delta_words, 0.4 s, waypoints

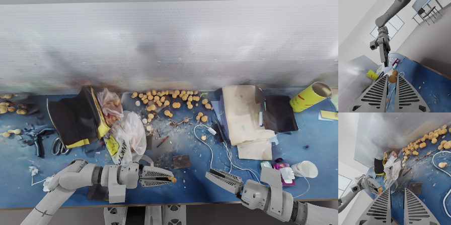R 161 616 35, -80 42 42, 58 73 36, 34. L -4 634 24, 98 17 -2, -15 76 -64, 21. Base. Camera 786, 0 90 43, 100 0 0

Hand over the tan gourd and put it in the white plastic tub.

R left 87 down 18 near 44 tipaway 3 ccw 8 tipleft 11 open 1 L near 1 tipaway 0 close 1 B500500500
